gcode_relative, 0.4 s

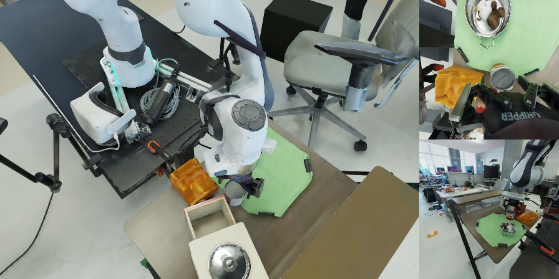R 546 -15 54, 0 0 -100, 95 32 0, 88. Camera 760 -299 810, -43 37 -82, 65 76 0

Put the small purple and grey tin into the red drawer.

G91 G1 X0.0 Y-0.1 Z-0.1 A0.0 B0.0 C0.0 S88.5
